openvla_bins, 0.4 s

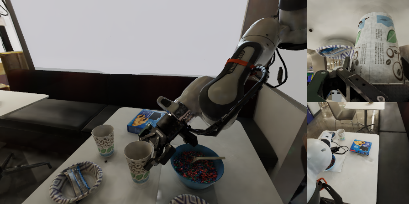R -43 181 468, -68 72 -9, 49 37 -79, 81. Camera 461, -1 -91 -41

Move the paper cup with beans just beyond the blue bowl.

128 128 129 128 128 128 234
